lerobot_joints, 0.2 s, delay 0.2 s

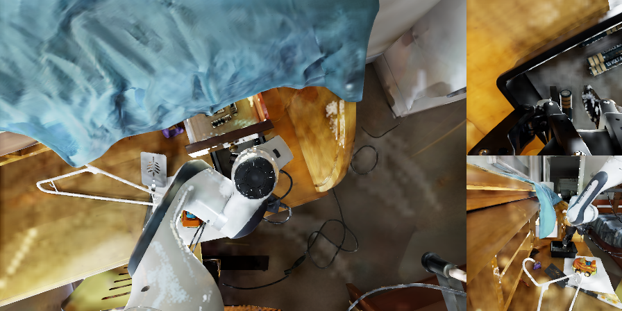R joints 4 35 -20 -117 24 161 -21, 608 -189 39, 18 -9 -98, 19 98 -5, 25. Camera 544 -123 773, 10 0 -99, 0 -100 0
{"j1.pos": 4.3, "j2.pos": 35.3, "j3.pos": -19.6, "j4.pos": -117.2, "j5.pos": 24.2, "j6.pos": 160.6, "j7.pos": -21.4, "grip.pos": 32}

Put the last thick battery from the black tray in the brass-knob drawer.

{"j1.pos": 2.2, "j2.pos": 39.3, "j3.pos": -17.5, "j4.pos": -113.9, "j5.pos": 25.4, "j6.pos": 162.7, "j7.pos": -22.1, "grip.pos": 31}
